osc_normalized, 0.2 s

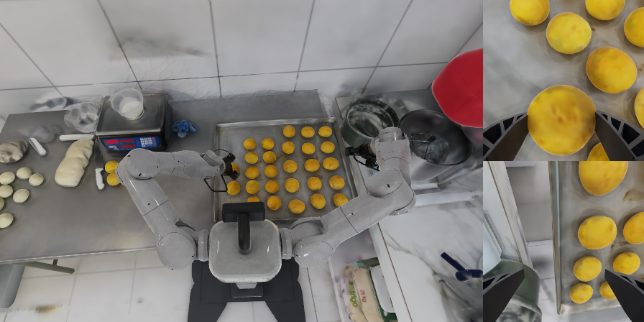R 451 -544 134, 34 14 -93, -1 99 15, 89. L 429 51 42, 33 -34 -88, -72 -70 0, 73. Camera -164 -6 1200, 49 1 -87, -3 -100 -2

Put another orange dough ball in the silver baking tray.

[0.000, 0.000, 0.000, 0.000, 0.000, 0.000, -0.99, -0.004, 0.002, -0.060, 0.000, 0.000, 0.000, -0.57]
